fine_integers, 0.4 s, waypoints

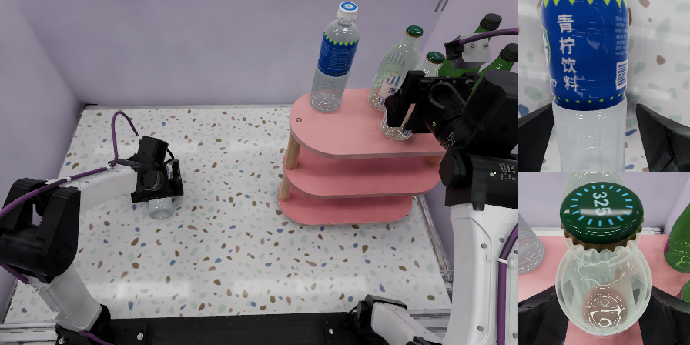R 338 -333 430, 98 4 -21, 4 -100 -3, 59. L 378 219 25, 47 9 -88, 17 -98 -1, 86. Camera -84 -36 838, 55 -3 -84, -4 -100 2
33814,-33282,43028,-24090,-131,-19396,5870,37793,21862,2450,-29855,-2599,-7606,8627

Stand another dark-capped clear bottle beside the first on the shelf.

33251,-32447,43380,-23568,-790,-19947,1770,37926,22112,2410,-29911,-2593,-7678,8615
